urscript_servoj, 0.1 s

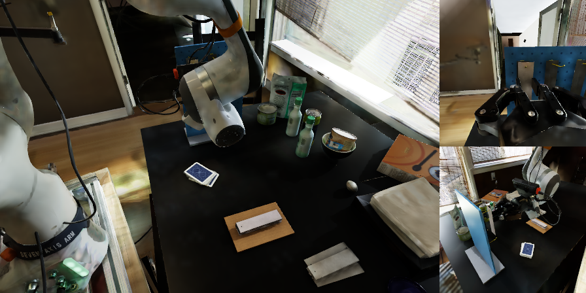R joints -8 14 12 -145 105 99 20, 463 280 299, 23 97 0, 97 -23 1, 30. Camera 160 -400 626, 37 66 -65, 86 -51 -2
servoj([-0.1478, 0.2507, 0.2181, -2.5252, 1.8273, 1.7314, 0.3564])
rq_move(167)

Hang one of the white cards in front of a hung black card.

servoj([-0.1397, 0.2618, 0.2318, -2.5150, 1.8559, 1.7486, 0.3528])
rq_move(254)
